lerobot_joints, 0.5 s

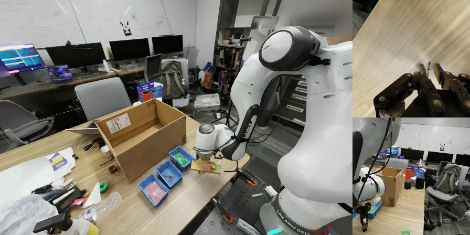R joints -39 33 28 -146 -82 163 116, 373 32 13, 0 0 -100, 76 65 0, 19. Camera 99 395 738, 65 -47 -59, -62 -79 -5
{"j1.pos": -38.8, "j2.pos": 33.4, "j3.pos": 28.2, "j4.pos": -145.9, "j5.pos": -82.1, "j6.pos": 163.0, "j7.pos": 116.5, "grip.pos": 24}

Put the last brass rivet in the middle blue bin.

{"j1.pos": -39.2, "j2.pos": 32.9, "j3.pos": 29.0, "j4.pos": -146.3, "j5.pos": -79.9, "j6.pos": 162.5, "j7.pos": 114.1, "grip.pos": 0}
